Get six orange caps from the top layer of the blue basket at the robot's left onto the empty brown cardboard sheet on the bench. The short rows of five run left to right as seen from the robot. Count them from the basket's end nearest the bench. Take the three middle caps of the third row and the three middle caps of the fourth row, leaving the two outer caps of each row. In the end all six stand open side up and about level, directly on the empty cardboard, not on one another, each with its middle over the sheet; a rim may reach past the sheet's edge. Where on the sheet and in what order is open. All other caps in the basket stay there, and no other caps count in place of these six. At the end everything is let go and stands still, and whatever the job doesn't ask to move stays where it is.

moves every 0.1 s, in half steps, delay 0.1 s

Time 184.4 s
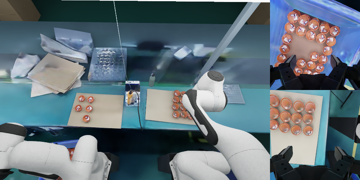C562 R580715334498600497498497400085e578627218 L349818261500600499588501547072e362654260

L506572461502472500500
L509578454502468500500
L503566463502474502500
L504572461502474502500
L506576461502474502500
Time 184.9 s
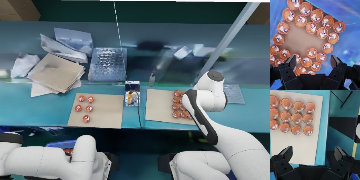C562 R580715334498600497498497400085e578627218 L354828253501600499581500559072e354666253

L508584456502472502500
L501570467502478502500
L502578469502478502500
L500586472502478502500
L500594470503476504500
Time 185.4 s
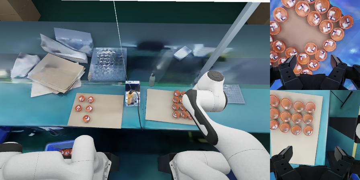C562 R580715334498600497498497400085e578627218 L358840246501600499573500568072e350680245

L495580477503480504500
L495586479503480504500
L491592481503480504500
L489602481503480504500
L484584486503484504500
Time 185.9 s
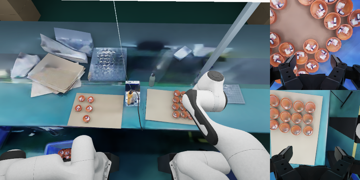C562 R580715334498600497498497400085e578627218 L361853241502600499566500575072e348694239

L482586490501488504500
L481582495501492504500
L479576495501494504500
L479570495501494504500
L479562493501494504500
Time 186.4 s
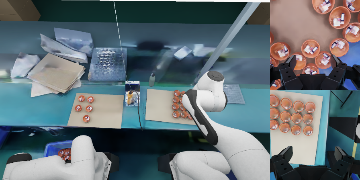C562 R580715334498600497498497400085e578627218 L362866240502600499564500577072e349707237

L479546493501494504500
L479538493501494504500
L479532493501494504500
L479530493501494504500
L479530493503494504500
